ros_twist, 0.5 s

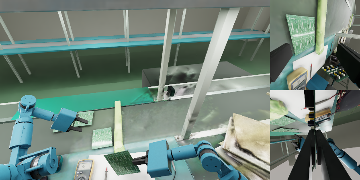R 341 0 170, 5 89 -45, -97 15 20, 2. L 566 324 139, 14 -77 -62, 11 -61 79, 72. Base. Camera 56 -1 773, 81 1 -58, 0 -100 -1

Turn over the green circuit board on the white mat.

right_twist: {linear: {x: 0.010, y: 0.020, z: -0.015}, angular: {x: -0.04, y: -1.52, z: 0.87}}
right_gripper: {position: 0.000}
left_twist: {linear: {x: 0.000, y: 0.000, z: 0.000}, angular: {x: 0.00, y: 0.00, z: 0.00}}
left_gripper: {position: 0.072}
cmd_vel: {linear: {x: 0.000, y: 0.000}, angular: {z: 0.000}}
